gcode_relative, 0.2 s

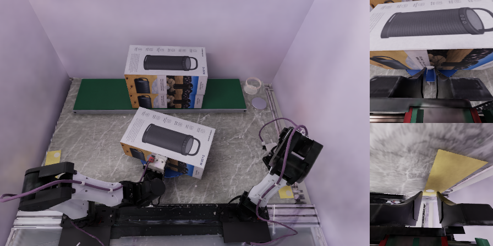R 134 -491 16, -25 -7 -97, 27 -96 0, 43. L 180 32 86, 91 -30 -28, -33 -94 -6, 23. Camera -184 -18 956, 55 -6 -83, -4 -100 5

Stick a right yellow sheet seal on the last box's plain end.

T1 G91 G1 X-0.6 Y1.1 Z-3.9 A0.7 B1.0 C0.0 S43.2
T2 G91 G1 X1.1 Y-0.3 Z0.3 A0.1 B0.3 C0.1 S36.1
